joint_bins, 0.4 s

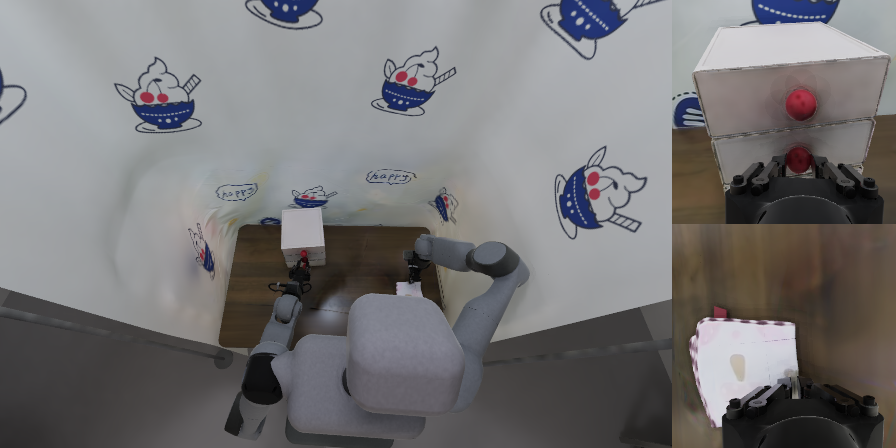R joints 37 56 -122 80 51 -18 -44, 423 -285 19, -19 0 -98, 98 2 -19, 9. L joints 83 -73 -25 -116 -15 30 -9, 463 212 122, 88 -6 -47, -7 -100 0, 29. Camera -10 60 1362, 47 2 -88, 6 -100 2

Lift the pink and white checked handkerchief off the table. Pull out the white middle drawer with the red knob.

128 128 128 128 128 128 128 0 128 128 128 128 128 128 128 51
